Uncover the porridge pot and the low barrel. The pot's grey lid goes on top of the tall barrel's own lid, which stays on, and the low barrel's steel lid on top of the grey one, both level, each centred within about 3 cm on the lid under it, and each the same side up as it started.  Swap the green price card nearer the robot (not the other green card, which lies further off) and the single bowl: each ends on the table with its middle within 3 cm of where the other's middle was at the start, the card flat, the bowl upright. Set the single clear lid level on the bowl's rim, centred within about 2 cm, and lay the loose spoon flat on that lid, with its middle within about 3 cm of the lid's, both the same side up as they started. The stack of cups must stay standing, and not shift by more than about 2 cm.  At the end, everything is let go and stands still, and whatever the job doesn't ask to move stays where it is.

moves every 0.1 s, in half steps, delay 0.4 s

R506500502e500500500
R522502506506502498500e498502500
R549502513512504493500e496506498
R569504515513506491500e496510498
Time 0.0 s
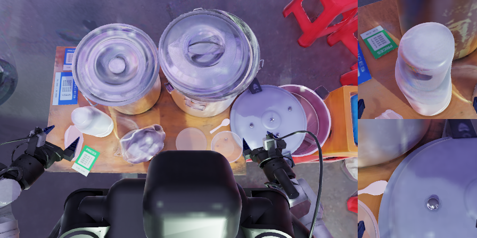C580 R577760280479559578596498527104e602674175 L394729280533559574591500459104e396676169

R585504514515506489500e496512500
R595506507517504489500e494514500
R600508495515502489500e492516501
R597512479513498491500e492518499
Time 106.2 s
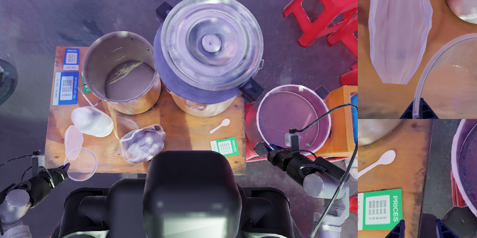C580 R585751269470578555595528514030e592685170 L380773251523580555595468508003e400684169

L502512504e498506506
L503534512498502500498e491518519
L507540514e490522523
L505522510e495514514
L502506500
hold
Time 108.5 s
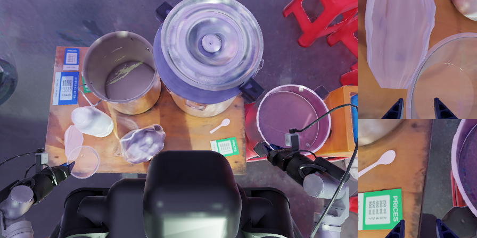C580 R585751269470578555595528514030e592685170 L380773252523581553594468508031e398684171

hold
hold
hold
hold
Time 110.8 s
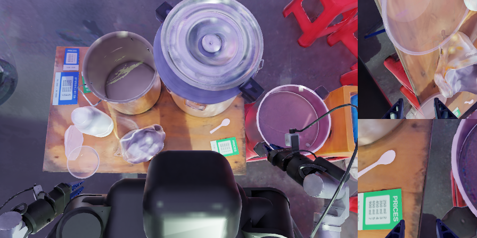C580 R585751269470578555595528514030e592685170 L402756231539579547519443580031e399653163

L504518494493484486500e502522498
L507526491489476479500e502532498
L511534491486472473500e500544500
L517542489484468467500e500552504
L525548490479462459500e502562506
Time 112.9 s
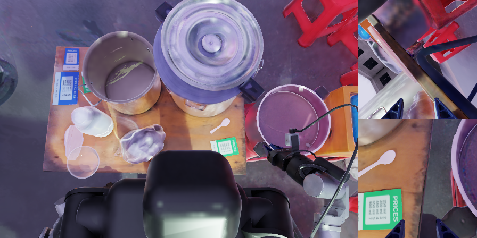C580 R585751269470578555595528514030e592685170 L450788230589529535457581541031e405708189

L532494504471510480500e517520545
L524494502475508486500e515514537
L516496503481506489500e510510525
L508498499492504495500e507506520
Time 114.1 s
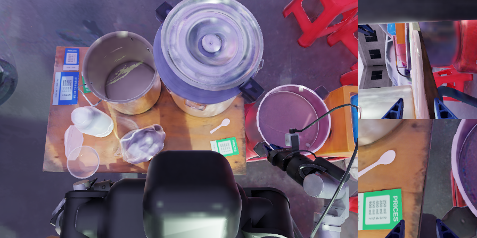C580 R585751269470578555595528514030e592685170 L465787232598509518491600499031e412719208

L581504512e516502471
L547496507e509502485
L510498497
L500502496
L500502496
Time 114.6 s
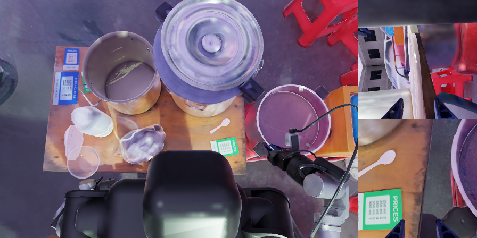C580 R585751269470578555595528514030e592685170 L474788234598509518491600499031e413719206

hold
hold
L500502498498500500469
L500502498498500500469
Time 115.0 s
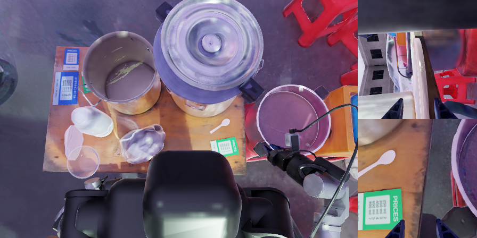C580 R585751269470578555595528514030e592685170 L477787234598508518492600499031e414719204

L500500498500500500482
L500500500500500500494
L500502500500500500494
L500502500500500500494
hold
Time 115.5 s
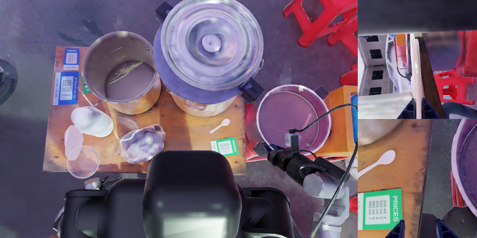C580 R585751269470578555595528514030e592685170 L477787234598508518492600499007e414719204

hold
hold
hold
L498478496512496497494e498494478
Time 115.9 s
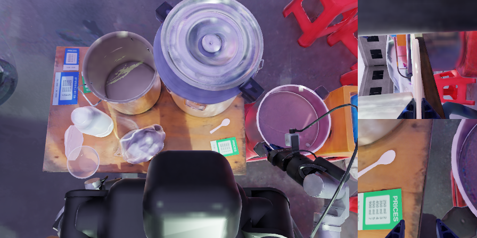C580 R585751269470578555595528514030e592685170 L477787234598508518492600499007e414719204

L487430487539484491494e499480434
L470394478559476490494e503466400
L466412478550480497494e504468416
L480458495524490500494e503482460
L494486502506496500494
L500494504
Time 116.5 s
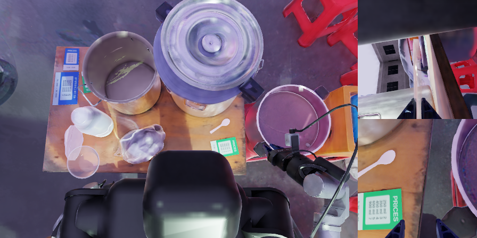C580 R585751269470578555595528514030e592685170 L475779232597502525494598517007e414717198

L500496502
L500496502
L500496502
L500496502
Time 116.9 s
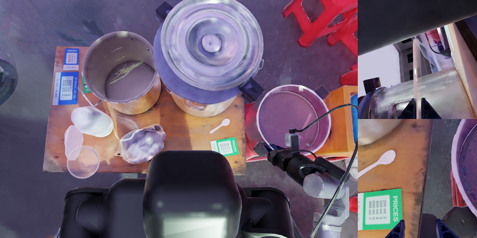C580 R585751269470578555595528514030e592685170 L472771230595497531492595532007e415713188

hold
hold
L480494505496492496494e499496492
L429476515485470493494e496480468
L367460513477446490494e494458438
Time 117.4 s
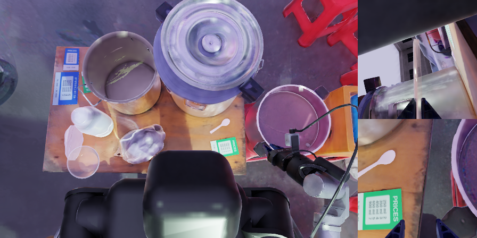C580 R585751269470578555595528514030e592685170 L472771230595497531493595532007e415713187

L329446498477438490494e493444426
L333444486483444493494e495444434
L384456482490462499494e499458454
L451480491496484500494e500480478
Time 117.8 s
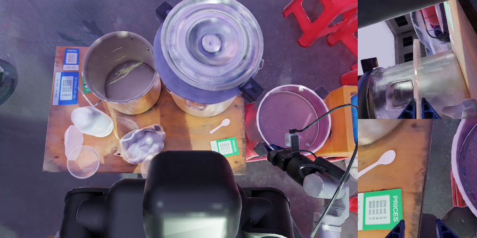C580 R585751269470578555595528514030e592685170 L462767233589495546493597524007e414710184

L492496499
hold
hold
hold
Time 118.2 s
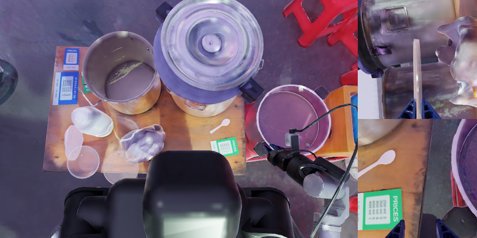C580 R585751269470578555595528514030e592685170 L435757231569497573492599511007e414702173

L461512519494480498494e510506501
L369534543483432493494e532518500
L296548532479396485494e550524501
L325538496483412485494e542520501
L419518486491460493494e520508501
L479504493498492500494
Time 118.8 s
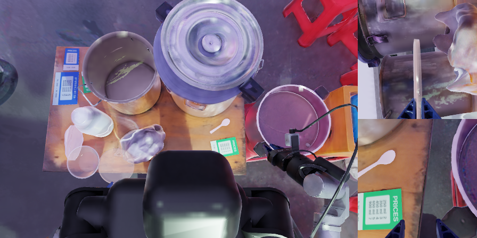C580 R585751269470578555595528514030e592685170 L423760236551500586493600505007e417702172

hold
hold
hold
hold
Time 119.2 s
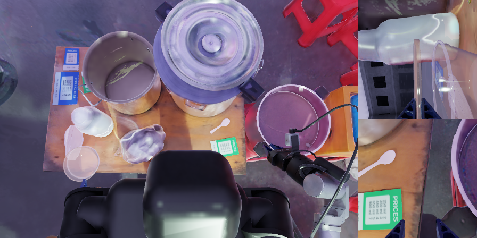C580 R585751269470578555595528514030e592685170 L401765235515504599499600496007e422705172

L498504500e496504506
L498514498e493516521
L498524498e489526537
L498526500e485530545
L500522502e487526543
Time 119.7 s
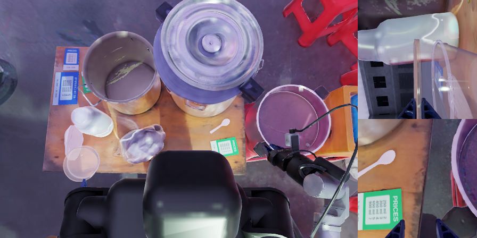C580 R585751269470578555595528514030e592685170 L401765235515505599499600496007e422706173

L500516502e490518533
L498506502e495510518
hold
hold
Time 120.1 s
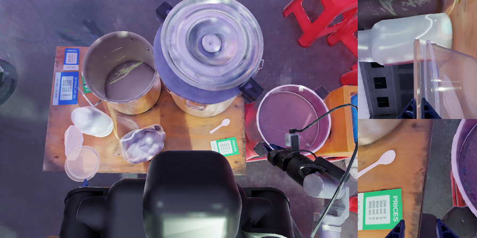C580 R585751269470578555595528514030e592685170 L401769235516504599499600496007e420710179

hold
hold
L500502498500500498530
L500502498500500498530
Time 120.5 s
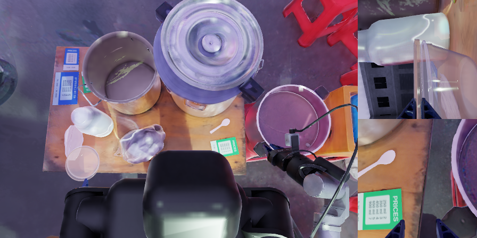C580 R585751269470578555595528514030e592685170 L401770235516504599499600496007e419712182

L500500502500500500523
L500500502500500500505
hold
hold
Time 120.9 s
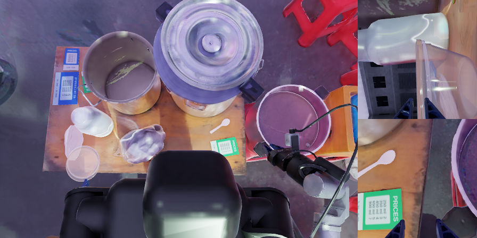C580 R585751269470578555595528514030e592685170 L401770235515504599499600496022e419712182

hold
hold
hold
hold
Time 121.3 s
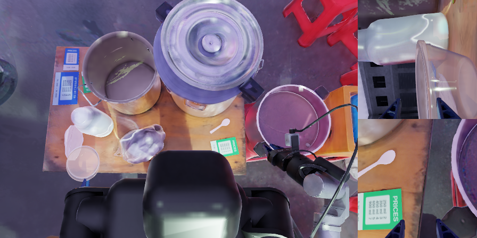C580 R585751269470578555595528514030e592685170 L401770235515505599499600495035e419712182

hold
L501500486496500500500e505492486
L503502460488500503500e517474455
L506502437480500503500e527456432
L504498448482500503500e524460440
L502494474492500503500e514478471
L502496494
hold
